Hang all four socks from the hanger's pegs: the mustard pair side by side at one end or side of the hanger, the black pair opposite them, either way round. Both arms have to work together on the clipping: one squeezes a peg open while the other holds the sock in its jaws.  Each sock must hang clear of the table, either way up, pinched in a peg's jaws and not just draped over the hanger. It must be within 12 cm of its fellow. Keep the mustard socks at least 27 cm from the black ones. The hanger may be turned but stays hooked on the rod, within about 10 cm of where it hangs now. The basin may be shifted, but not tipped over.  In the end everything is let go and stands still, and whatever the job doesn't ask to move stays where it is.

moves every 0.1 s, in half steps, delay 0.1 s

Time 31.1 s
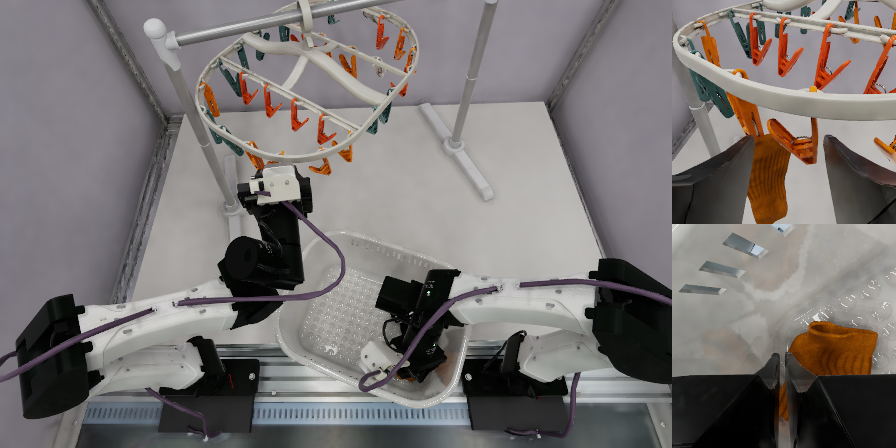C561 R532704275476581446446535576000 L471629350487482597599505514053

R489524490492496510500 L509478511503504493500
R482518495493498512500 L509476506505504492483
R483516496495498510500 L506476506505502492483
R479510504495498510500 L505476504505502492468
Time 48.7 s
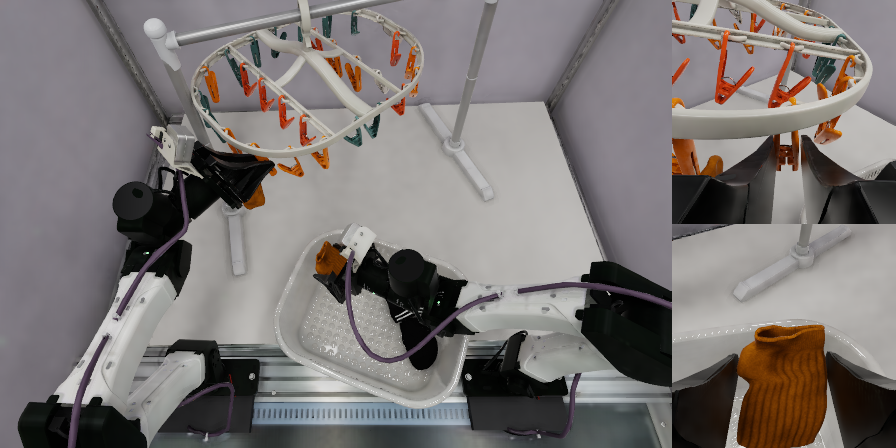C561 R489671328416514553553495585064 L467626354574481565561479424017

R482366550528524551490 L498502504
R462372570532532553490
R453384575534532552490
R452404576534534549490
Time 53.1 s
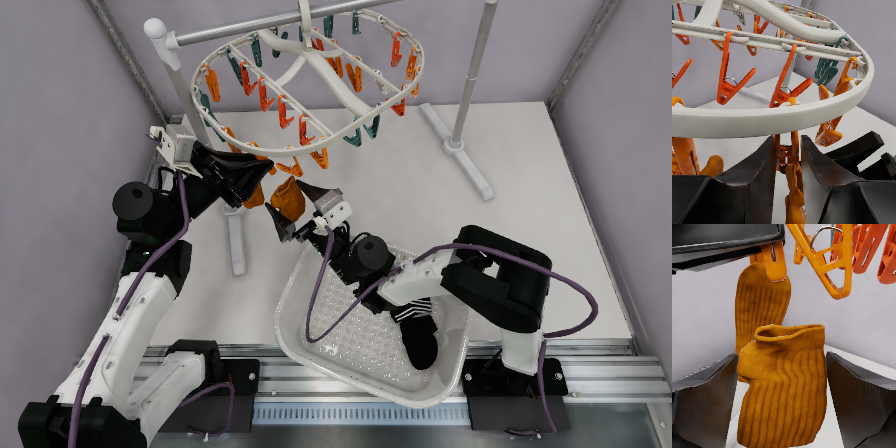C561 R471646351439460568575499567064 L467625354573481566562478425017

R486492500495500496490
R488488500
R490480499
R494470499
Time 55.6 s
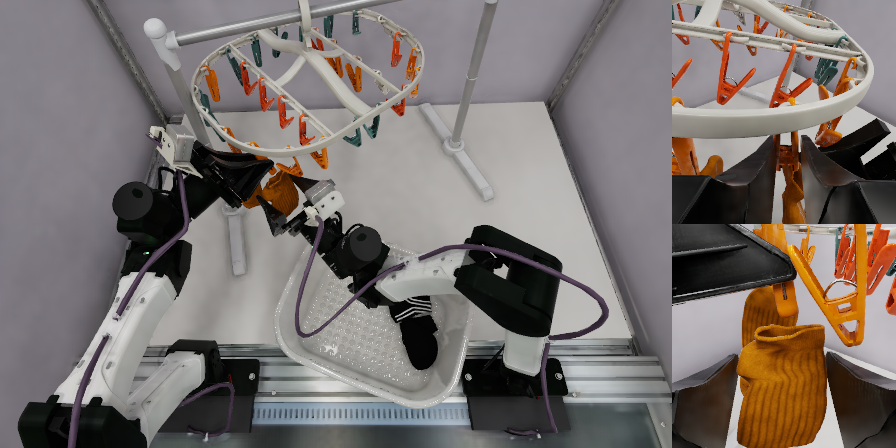C561 R468641351438461568574499567064 L467625354573481566562478425017

R495486503
R496480505
R496470505
R498464504
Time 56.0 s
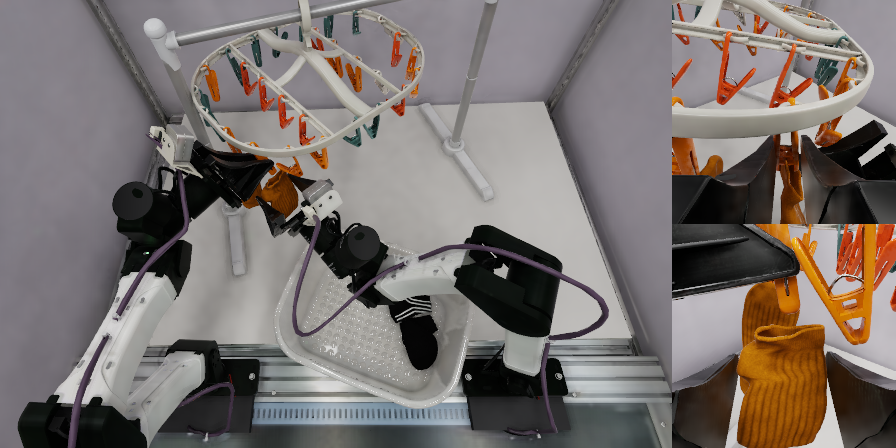C561 R468642351437463569574498567064 L467625354573481566562478425017

R499464503
R500466504
R501474502
R501478502
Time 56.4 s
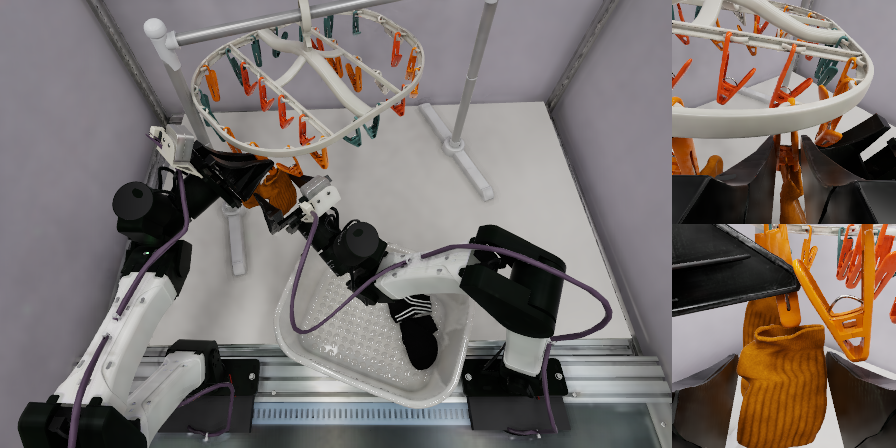C561 R467640352437463569574498567064 L467625354573481566562478425017

R501480502
R501478502
R501478502
R503478501
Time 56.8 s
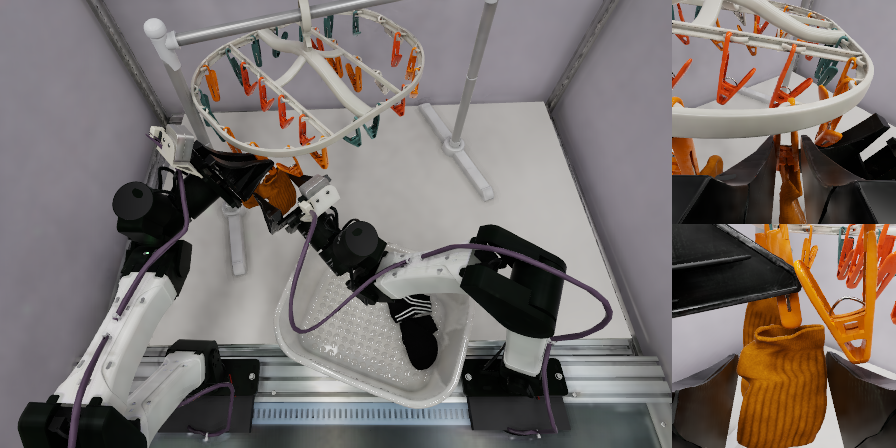C561 R467639352437464569574498567064 L467625354573481566562479425017

R504482502
R504486502
R501494502
hold
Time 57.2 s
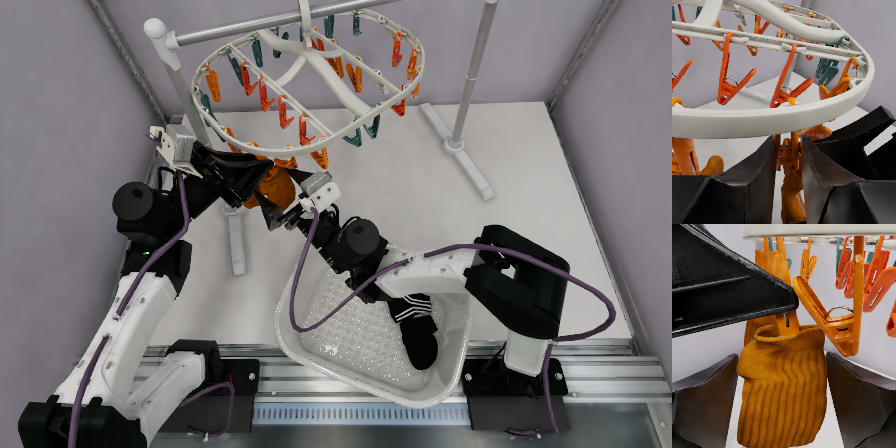C561 R467636352438462568574499567064 L467625354573481566562479425017

R501504502
R501504502
R501506502
R501504502
R500504500
R500504500
R500506500
R500504500
R500504500502500499504 L500500500500500500517
R500504500 L500500500500500500516
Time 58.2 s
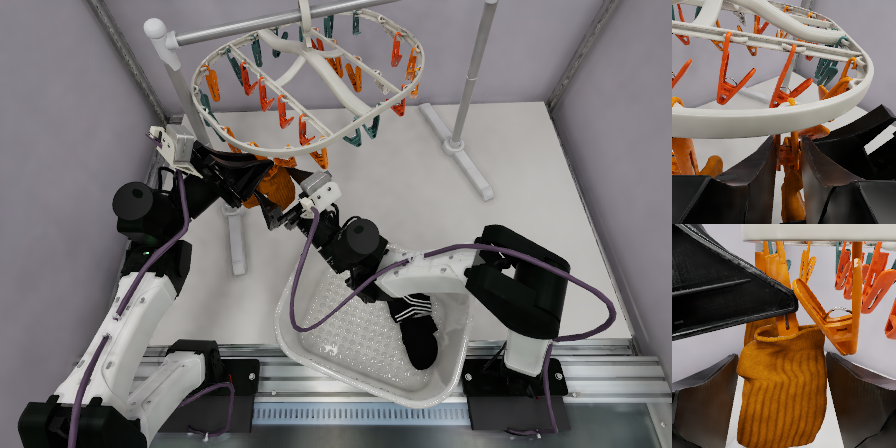C561 R467636352438462568574499567064 L467625354573481566562479425017

R500504500 L500500500500500500515
R499504498
R499504498
R500504500
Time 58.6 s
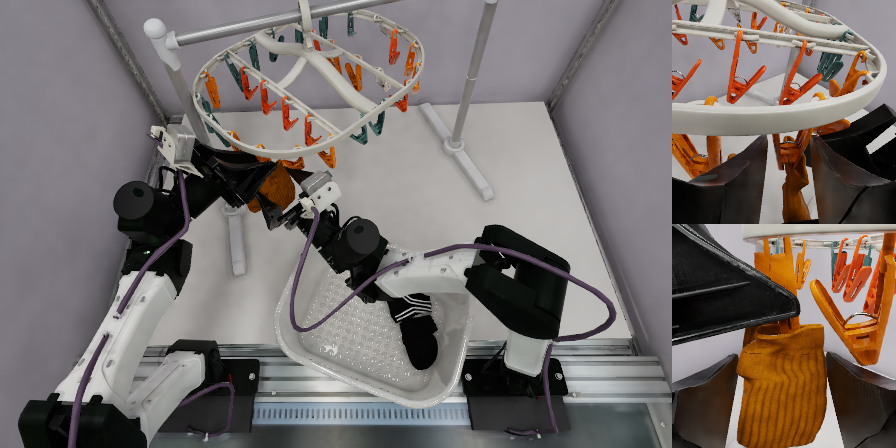C561 R467636352438462568574499567064 L467626355573481566562478425032

R500504500
R499504498 L500500500500500500509
R499504498 L500500500500500500509
R499506498 L500500500500500500507
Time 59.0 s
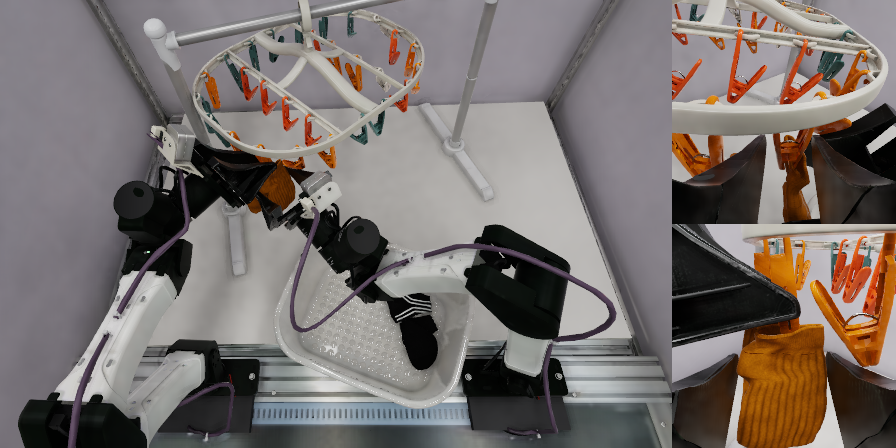C561 R467636352438461568574499567064 L467626355573482566562478425038

R498508501
R497510499
R497510499
R497510499498500497514
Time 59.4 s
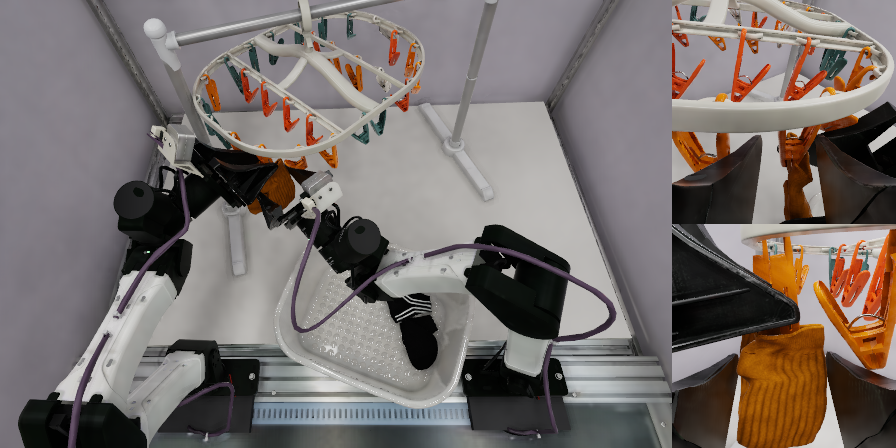C561 R467635352438460568574499567064 L467626355573482566562478425041

R498510501498500497505
R498510501
R498510501498500497495
R498510501
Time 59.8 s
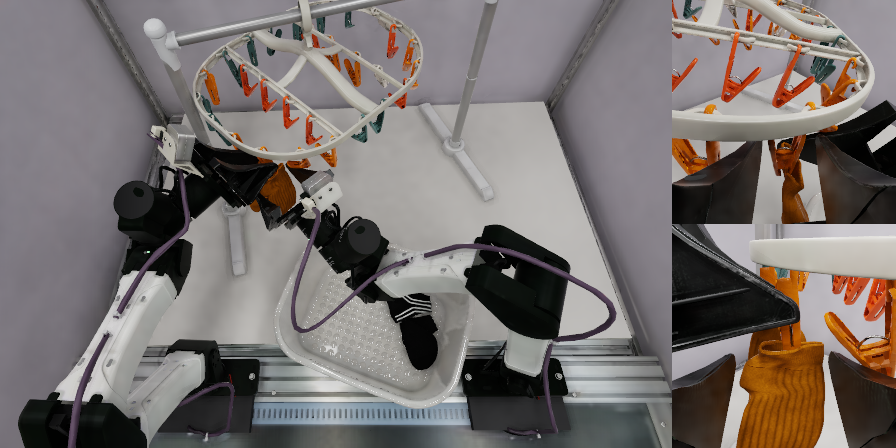C561 R467635352438460568574499567070 L467626355573482566562478425041

R498510501
R498508501
R502512496499500498514
R506516491499500498514
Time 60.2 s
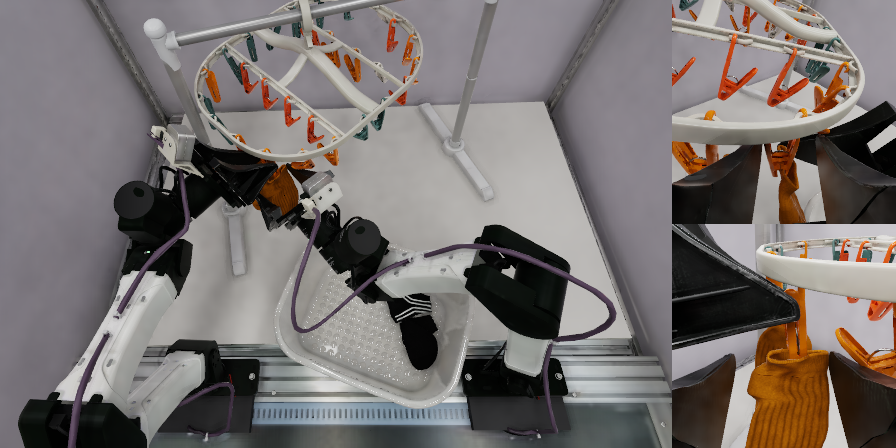C561 R467636352438461568574499567071 L467626355573482566562478425041

R523532476499500498510 L505502504505498504500
R537538462 L510506508511496510500
R534520464 L509506506510496508500
R547494470501500509500 L513510513517494515500
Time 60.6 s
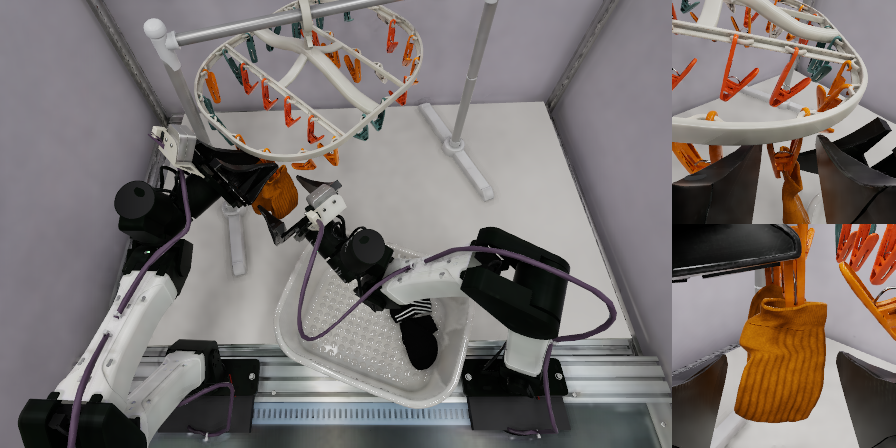C561 R470645350436466569574496567083 L467626355573482566563479425041

R562472479501498513500 L515512519524492518500
R587466501498496508485 L505510523524490518500
R596450519495492508485 L492506524521490515500
R595440537493490507490 L477498524520490513500
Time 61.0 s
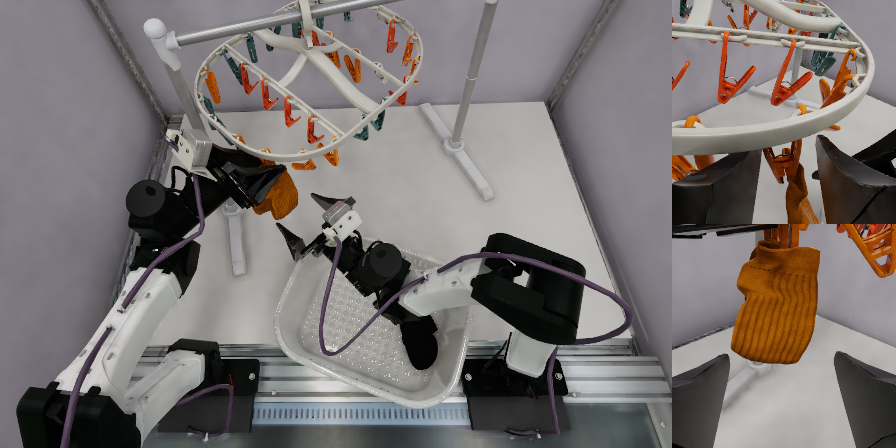C561 R479651346433471568573494569074 L469629357574483565564489424041

R562456522493488504500 L482492516517492508500
R550478511489482498485 L470488517513494506500
R549498506485480491485 L466488517510496505500
R564504511481478486489 L456490521509498503500
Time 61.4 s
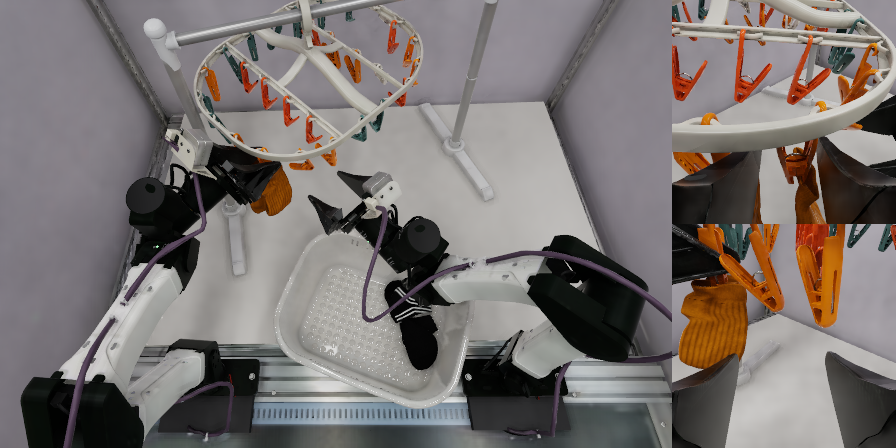C561 R491644352432471568571497570060 L466630360572483568568495427041

R580484510485482491500 L456488524508500502500
R580476499486480493500 L460482523508502502500
R568484484486478493500 L465476520510502501500
R568488476486478493500 L469468522510504501500
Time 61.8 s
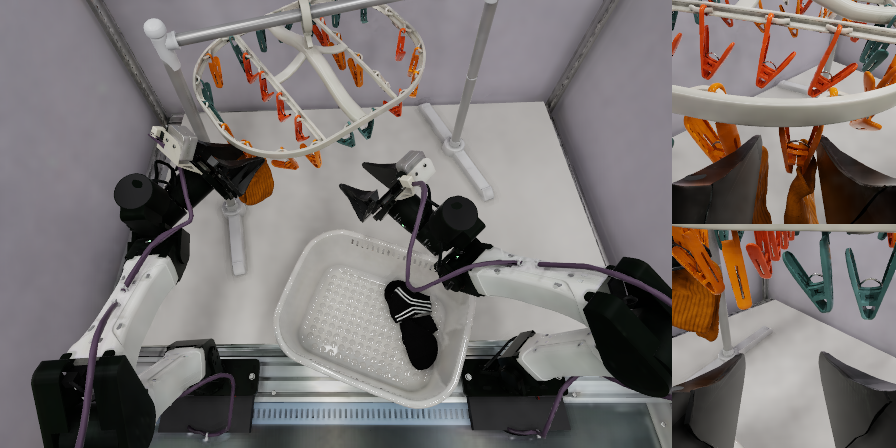C561 R506641356428477566568497573054 L457633365569485571571494429041

R569488470488480493500 L472460523512504500500
R570486465490480495500 L471458526513504501500
R573480470491480497500 L476460522513502501500
R572476475491480497500 L481462519513502501500
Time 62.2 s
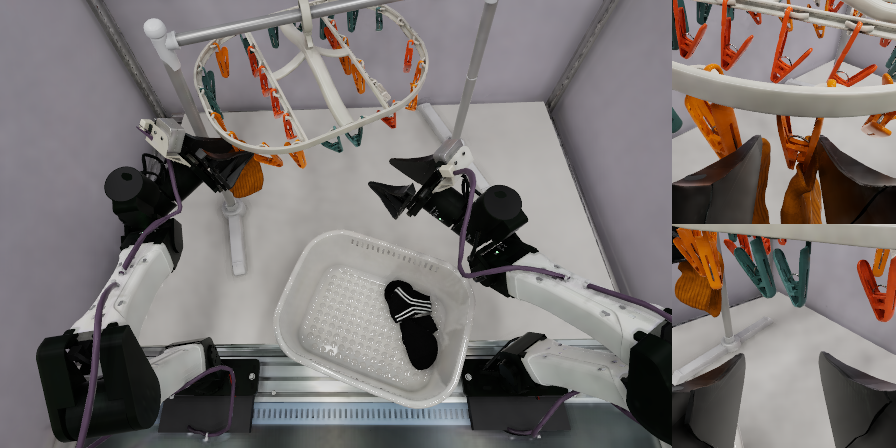C561 R519637355424481562564497577054 L452633369569485571571494430041

R562482482489480498500 L486462516512502500500
R556478498489478498500 L485464517510502501500
R553468511493478500500 L483464518510502501500
R548456519497480502500 L483466518510502501500
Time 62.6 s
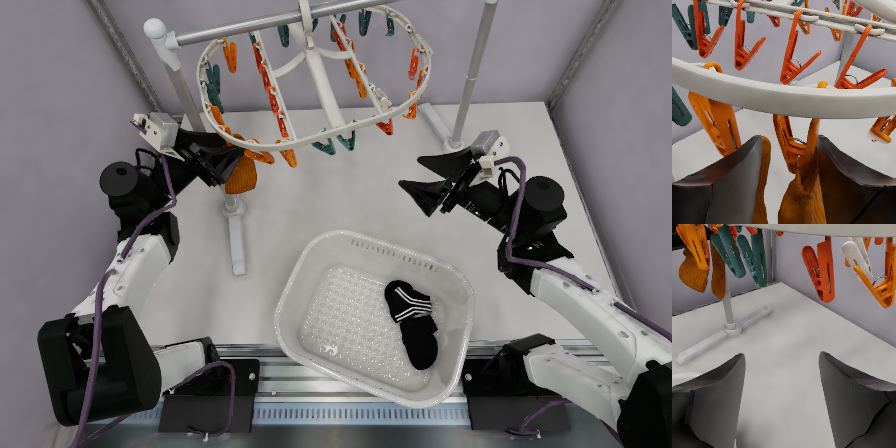C561 R530637354421485559560499580054 L450633372569484571571494430041

R542454532499480503500 L489466512510502501500
R534452542502480503500 L496468505510502501500
R536448556507482503500 L501468502508502502500
R540444562509484503500 L501466502508502502500
